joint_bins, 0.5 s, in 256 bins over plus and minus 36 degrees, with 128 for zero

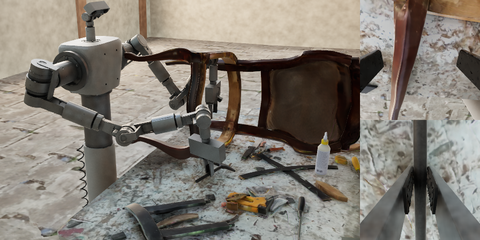R joints 159 -102 -105 -34 19 96 -49, 611 -72 40, 7 19 -98, 93 -36 0, 15. L joints -125 -84 108 -111 -23 140 -30, 483 430 143, 1 1 -100, 0 -100 -1, 94. Camera 1027 -1615 874, -32 88 -34, 94 34 0

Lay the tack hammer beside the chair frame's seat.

118 127 127 115 127 130 133 0 128 128 128 128 128 128 128 255
